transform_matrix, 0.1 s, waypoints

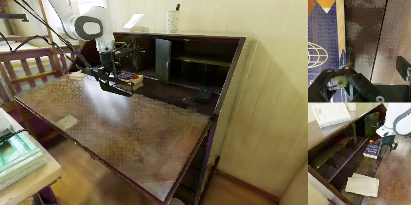R 495 -79 8, 2 -1 -100, -99 -13 -1, 67. Camera -6 -693 294, 73 50 -47, 56 -83 0
matrix: 0.131 -0.991 0.015 0.495 -0.991 -0.131 -0.013 -0.079 0.015 -0.013 -1.000 0.008; gripper: 0.067

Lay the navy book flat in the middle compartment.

matrix: 0.114 -0.993 -0.001 0.515 -0.993 -0.114 0.001 -0.073 -0.001 0.001 -1.000 0.008
